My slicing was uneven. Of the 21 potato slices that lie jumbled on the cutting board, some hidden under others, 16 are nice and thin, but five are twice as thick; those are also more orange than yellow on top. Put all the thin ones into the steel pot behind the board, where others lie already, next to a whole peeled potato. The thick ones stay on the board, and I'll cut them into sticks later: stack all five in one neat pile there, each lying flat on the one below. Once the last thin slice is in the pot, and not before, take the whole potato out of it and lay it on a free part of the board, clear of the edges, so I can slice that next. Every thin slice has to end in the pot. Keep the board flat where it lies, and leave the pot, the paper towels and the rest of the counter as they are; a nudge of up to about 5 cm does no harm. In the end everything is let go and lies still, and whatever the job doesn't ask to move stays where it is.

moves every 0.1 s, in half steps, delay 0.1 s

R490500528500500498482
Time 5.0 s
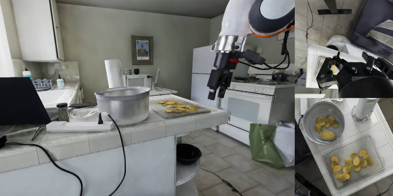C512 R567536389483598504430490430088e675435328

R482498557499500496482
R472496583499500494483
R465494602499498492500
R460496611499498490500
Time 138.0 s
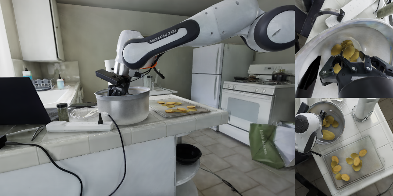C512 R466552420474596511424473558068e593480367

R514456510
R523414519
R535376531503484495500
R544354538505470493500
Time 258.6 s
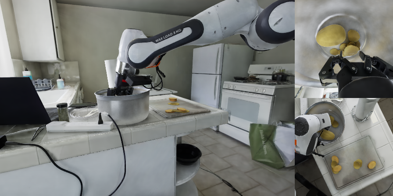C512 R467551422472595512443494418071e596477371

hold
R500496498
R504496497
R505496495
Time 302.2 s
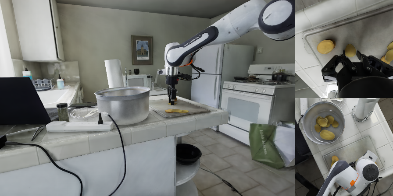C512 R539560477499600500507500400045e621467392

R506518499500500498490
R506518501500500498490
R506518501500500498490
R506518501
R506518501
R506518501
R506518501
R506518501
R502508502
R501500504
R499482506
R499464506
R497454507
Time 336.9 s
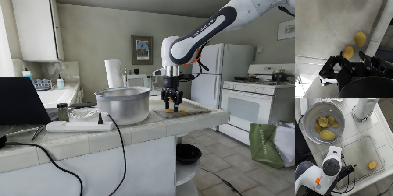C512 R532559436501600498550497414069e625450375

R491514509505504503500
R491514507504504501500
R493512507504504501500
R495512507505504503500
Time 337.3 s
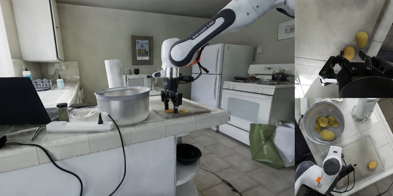C512 R532561436501600498550497414069e625451376

R495510507507504503493
R497510507505504503493
R499510504504504501486
R502512498504504499492
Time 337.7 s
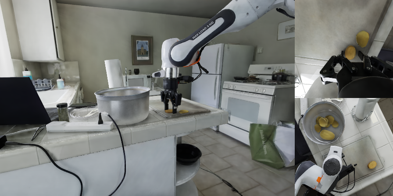C512 R531561437500600498550499413062e625451376

R504512497504504499486
R507516495502504500493
R507516495502504500486
R511514492502504498493
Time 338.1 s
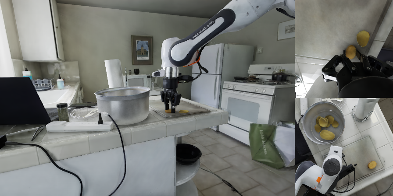C512 R531560438500600499550499413048e625451376

R511514492502504498485
R511516494502504498491
R511516494502502498491
R511516494502502500491
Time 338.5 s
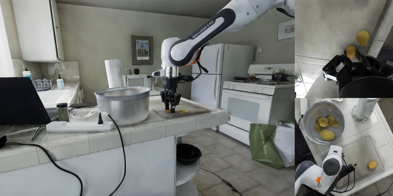C512 R531560438500600499550499413042e625451375

R511516494
R511516494
R511516494
R511516494
R511516494
R510508497
R506498497
R506480499
R504462499
R504454499
R504446499
R504450497
R504460497
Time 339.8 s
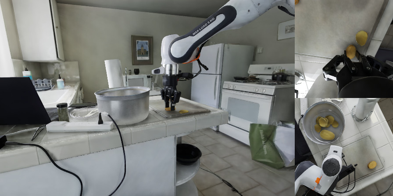C512 R531555438500600500550500413042e625450375

R503472495
R501480496
R502484498
R502486498
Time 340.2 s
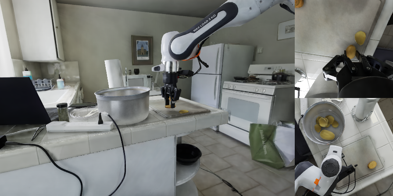C512 R531554438500600500550500413042e626449374

R502486498
R502486498
R502486498
R502488498
R502492498
hold
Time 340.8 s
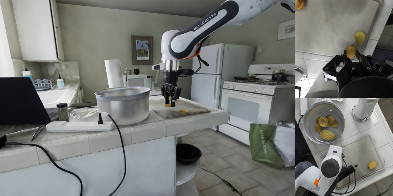C512 R531552438500600500549500413042e626449374

hold
R500504498
R500504498
R502504498
R502504500
R502504500
R502504500
R502504500
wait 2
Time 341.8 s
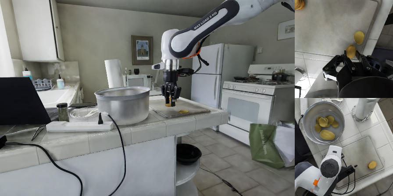C512 R531552437500600500549500413042e627449373

hold
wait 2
R504498524500516500490
R507496547502532502490
R512494569502542502490
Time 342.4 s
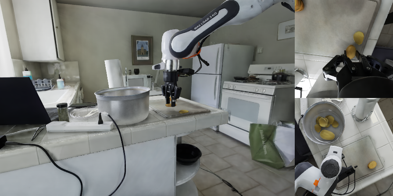C512 R532552439500600500543500410042e627449374

R510492583503548504490
R505492588503550504490
R501494589501550504490
R499496587501550504490
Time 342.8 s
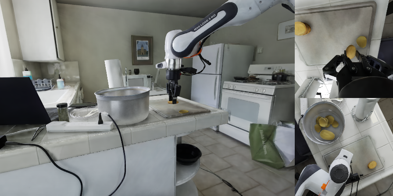C512 R536550448499600501522501402042e627449376

R499496585501550504490
R501496585500550502490
R501494585500550502490
R501494585500550502490
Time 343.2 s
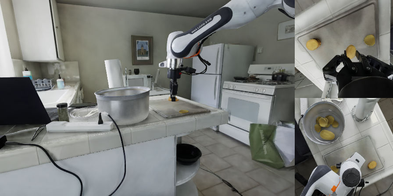C512 R538550460496600502495502400042e626452380

R501494585498548502490
R502494585498548502490
R503494587499550504490
R503494589501550504490
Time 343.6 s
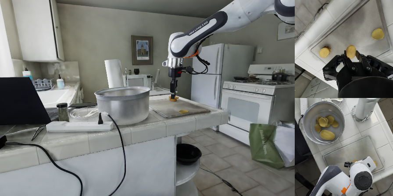C512 R540549471495600503469501405042e625456384

R503494587500550502490
R501492587498548502490
R499492587498548502490
R499494589499548504490
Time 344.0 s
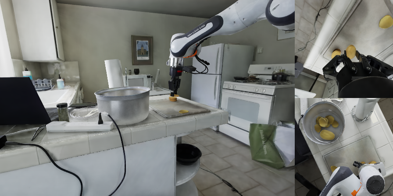C512 R543547484493600504442499419042e623462389

R499496585500546502490
R496498565500534502490
R492502556500528500490
R491506546500526500490
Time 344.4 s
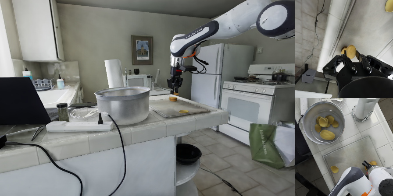C512 R545547493492600504427497432042e622467394

R491504536502518500490
R490510530502510500490
R491514524
R493514521
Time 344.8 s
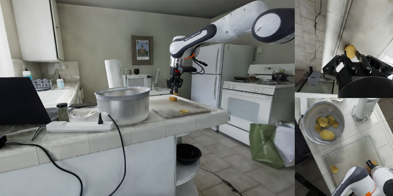C512 R545549497491600504421496439042e621471396

R493514519
R490514518
R490514516
R490510514
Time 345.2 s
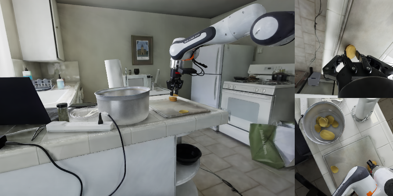C512 R546551498491600504420495440042e621473397

R488508514
R488506514
R488504514
R488502514
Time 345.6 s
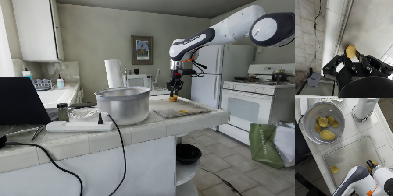C512 R546553498492600503420495440042e620474398

R488500514
R488500514
R488500514
R490500514
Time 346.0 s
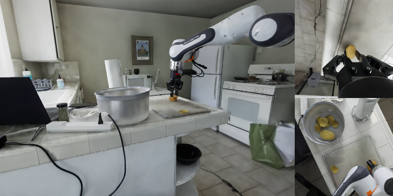C512 R546553499492600504420495440042e620474398

R491502509
R493502505
R494500501
hold
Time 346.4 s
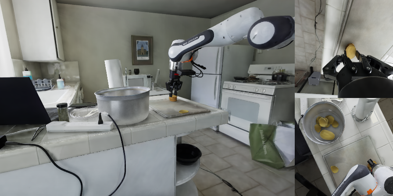C512 R544553500492600505421497439042e619476398

hold
R504498499
R506498499
R504500497
R504500497
R501500496
R501500496
R503500495
R503500495
R503500495
R501500496
R503500495
R503500495
R503500495
R502498498
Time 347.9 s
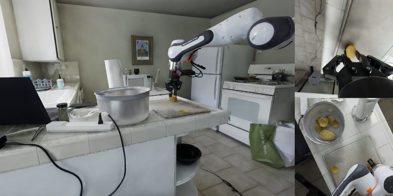C512 R544553500492600506421497439042e619476398

R502496498
R502496498
hold
hold
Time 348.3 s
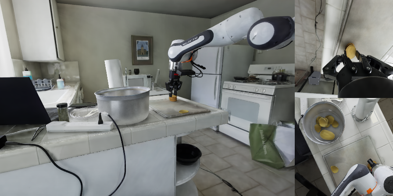C512 R545553500492600505420497439042e619476398

hold
hold
hold
R498502500500500500514
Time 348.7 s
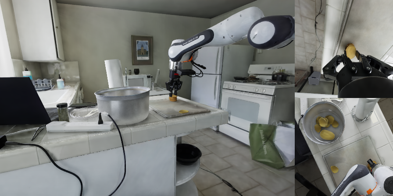C512 R545553500492600505421497439042e619475398

R498500502500500500512
R498500502500500500512
hold
hold
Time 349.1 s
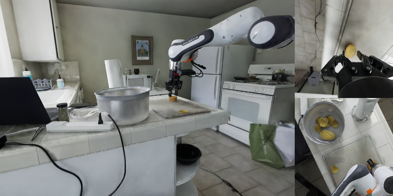C512 R545553500492600505421497439054e619475398

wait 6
R499490496
R502480490
R504474459500498498520
R508472430499496496520
R513474409499494494519
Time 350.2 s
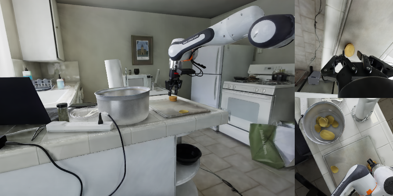C512 R544550498491600505421496439068e620472396

R519484394499492492506
R524494389501492492500
R528504393501492492500
R530510392503492491500
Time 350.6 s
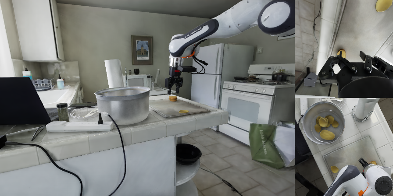C512 R543548483492600501424495435074e622463389

R533512394505492491500
R531510398505492491500
R533510396505494491500
R533508396505494491500
